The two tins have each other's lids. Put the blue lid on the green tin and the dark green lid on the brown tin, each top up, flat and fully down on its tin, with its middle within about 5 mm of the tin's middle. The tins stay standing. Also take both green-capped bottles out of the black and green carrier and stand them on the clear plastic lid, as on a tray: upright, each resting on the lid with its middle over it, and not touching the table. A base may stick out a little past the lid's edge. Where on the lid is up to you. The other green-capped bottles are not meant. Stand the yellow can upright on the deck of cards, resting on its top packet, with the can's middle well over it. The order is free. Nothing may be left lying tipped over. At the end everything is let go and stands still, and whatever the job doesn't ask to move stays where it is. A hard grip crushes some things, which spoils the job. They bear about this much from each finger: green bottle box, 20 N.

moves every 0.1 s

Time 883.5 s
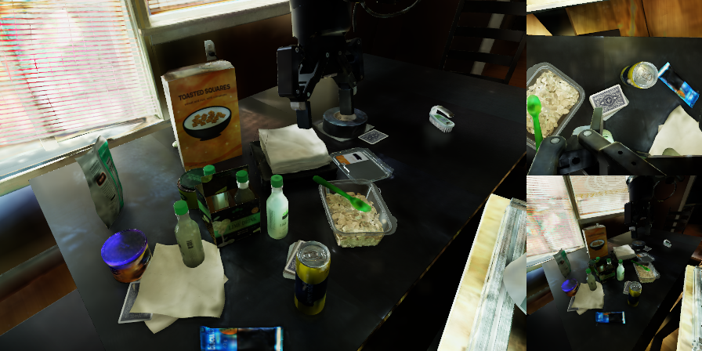C537 R522555351510595470425488435088e614451316

R499509497504499502500
R498518493508499503500
R497537485512497505500
R498552478515497506500
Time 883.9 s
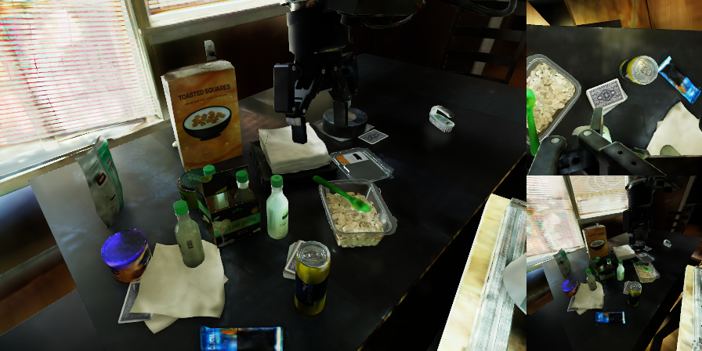C537 R519562349507597476426489433088e614451315

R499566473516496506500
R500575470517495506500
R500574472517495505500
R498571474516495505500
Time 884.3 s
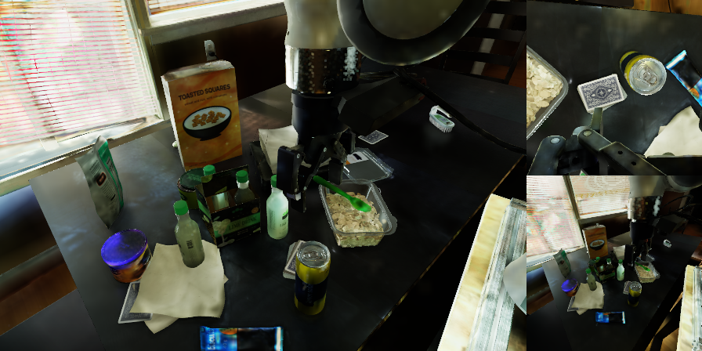C537 R518584340502600493431496428088e610451314

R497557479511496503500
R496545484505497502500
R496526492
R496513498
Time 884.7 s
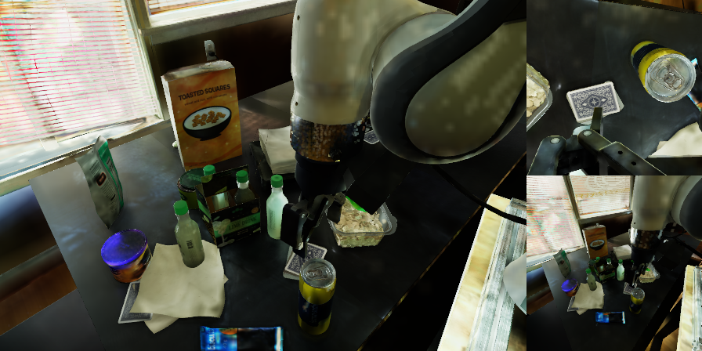C537 R518597334501600499434499425088e601451317

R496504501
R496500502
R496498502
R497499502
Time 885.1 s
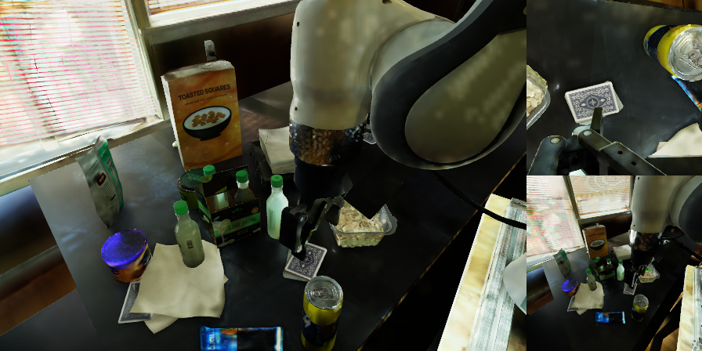C537 R518598334500600499434500425088e600451318

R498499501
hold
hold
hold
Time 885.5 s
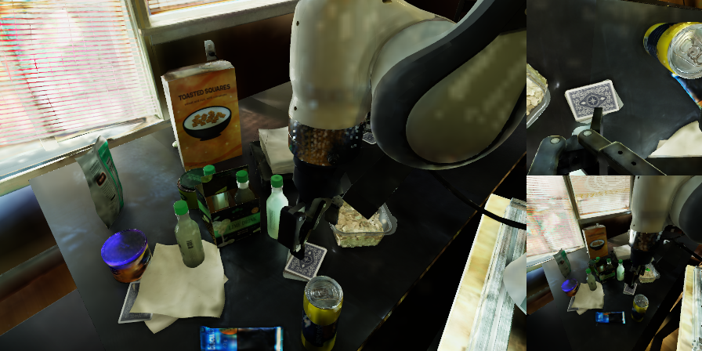C537 R517597334500600500433500425088e600451318

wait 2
R501500491
R502500483
R504500467
R506500454
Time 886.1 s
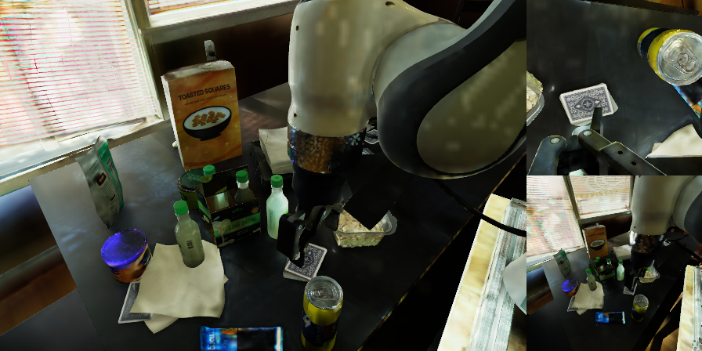C537 R517598330500600500434500425088e600451317

R507500453
R509500457
R509499473
R509499487
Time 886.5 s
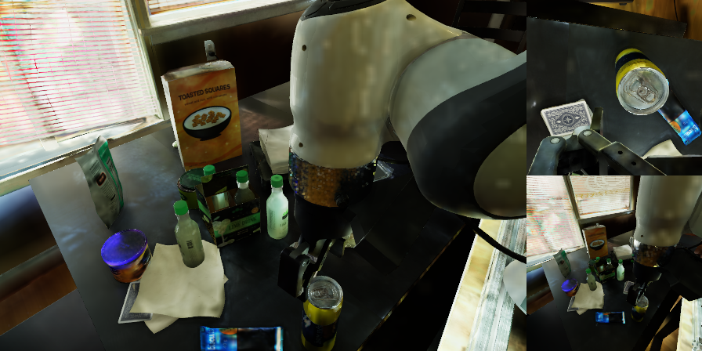C537 R517598318501600500434501425088e600452315

R508498496
R508498498
R508498498
R508498498
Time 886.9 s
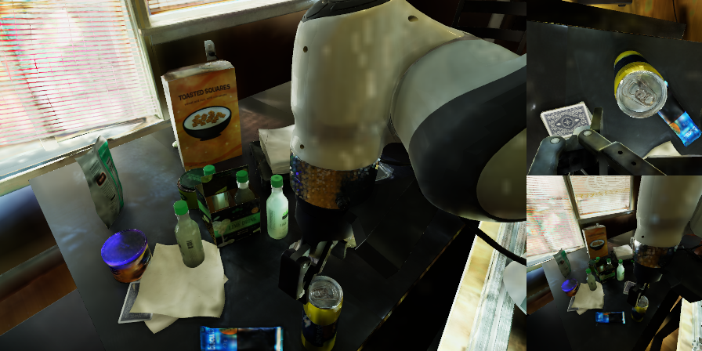C537 R517598317501600500433500425088e601452315

R507498499
R505497500
R502497501
R501498501
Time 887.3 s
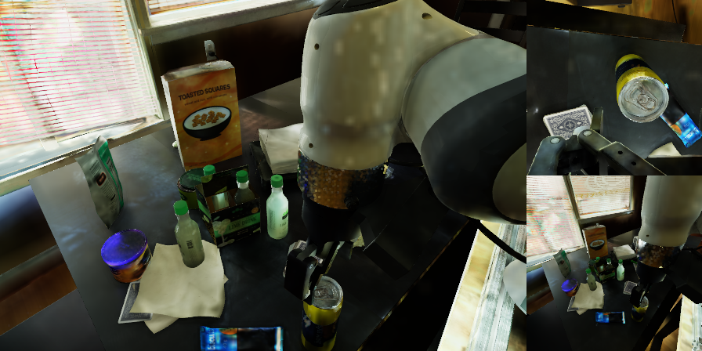C537 R519597317500600500433500426088e603451314

hold
hold
hold
hold
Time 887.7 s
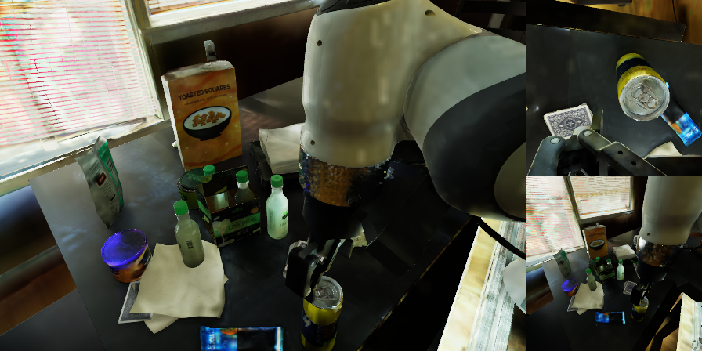C537 R519597317500600500433500426088e603451314

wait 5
R499511499
R499520499
R498528499
R498532500
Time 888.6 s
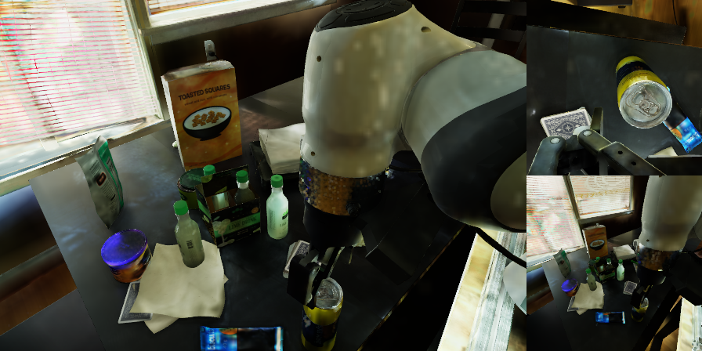C537 R519601317500600499434500425088e599452316

R498530501
R497526501
R496522500
R495518500
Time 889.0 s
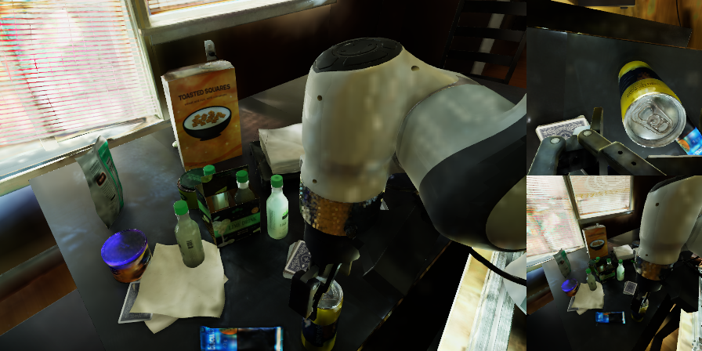C537 R520608317501600500435500424088e591453320

R495512500
R494510501
R493510501
R493508501
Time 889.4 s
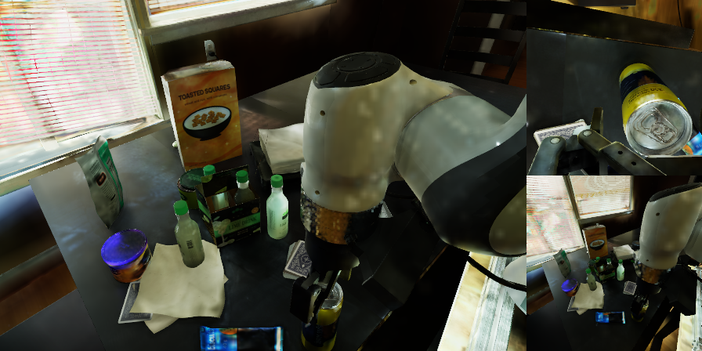C537 R520611317501600500435501424088e588454322

R493508500
R493508500
R492507500
R492507500
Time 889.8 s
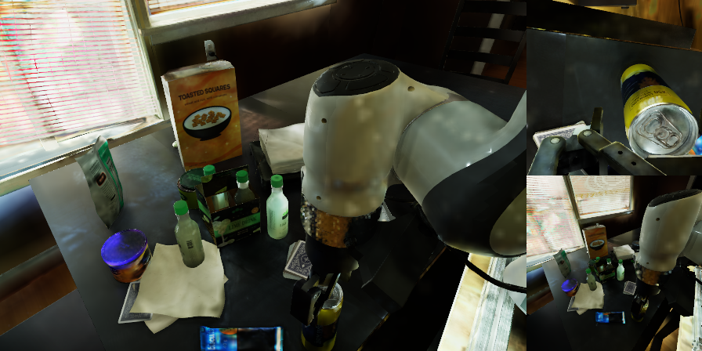C537 R520612317501600500434501425088e586454323

R492505499
R492504499
R493503498
R493502498
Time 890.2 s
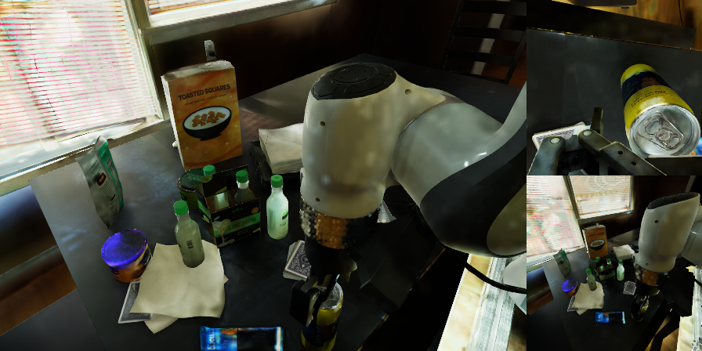C537 R520613317501600500434501425088e585455324

R493502499
R494502499
R496502500
R498501500
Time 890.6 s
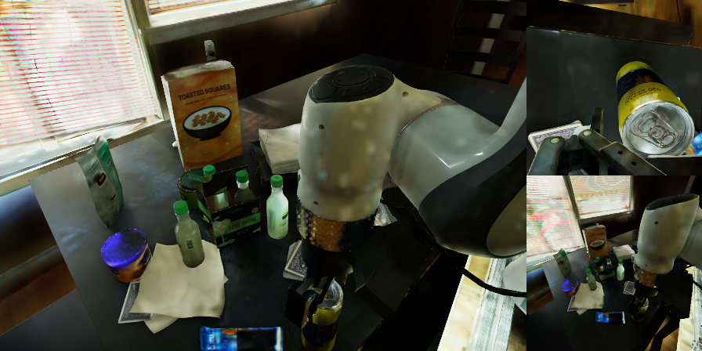C537 R519613317500600500433500425088e584455325

hold
hold
hold
hold
hold
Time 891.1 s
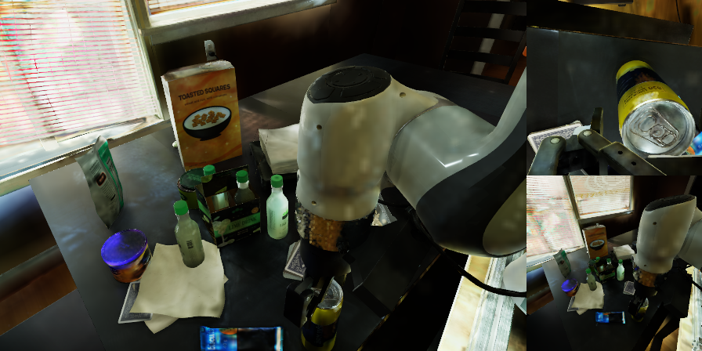C537 R518614317500600499433500426088e583456325

R500499500501500500460
R501499500501500500460
R501500500500500500460
R501500500500500500460
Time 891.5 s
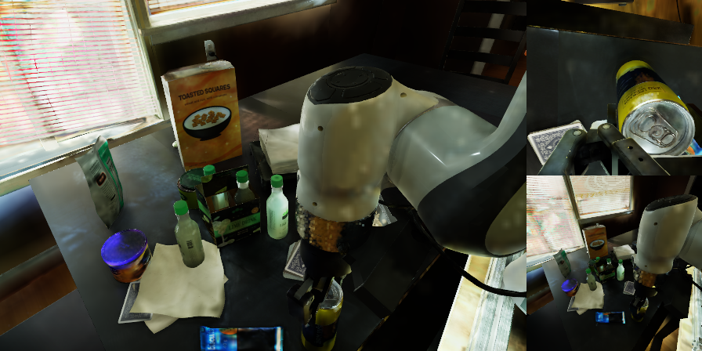C537 R518614317500600500433500426061e583456325

R501500500500500500460
R501500500500500500460
R501492500500500500460
R501483500500500500460
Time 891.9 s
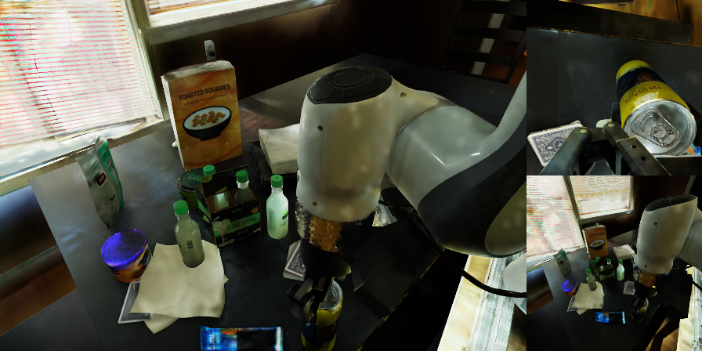C537 R518614317500600499433500426058e584455324

R501468501
R501453504
R500452521503498501490
R500457536503498501490
